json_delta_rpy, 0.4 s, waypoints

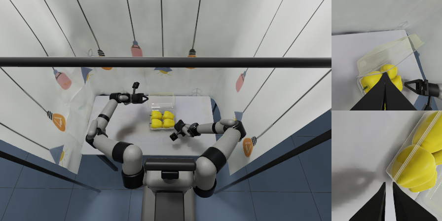R 403 -46 53, 38 42 -83, 55 62 56, 12. L 554 164 200, 40 -72 -57, -35 -69 63, 0. Camera -157 3 1252, 51 2 -86, 3 -100 -1

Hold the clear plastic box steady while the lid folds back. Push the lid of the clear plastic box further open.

{"right": {"position": {"x": -3.9, "y": -0.8, "z": -3.9}, "rotation": {"roll": -0.4, "pitch": 0.5, "yaw": 0.0}, "grip": 0.00}, "left": {"position": {"x": 53.8, "y": 1.2, "z": -6.7}, "rotation": {"roll": 5.6, "pitch": -5.3, "yaw": -6.8}}}
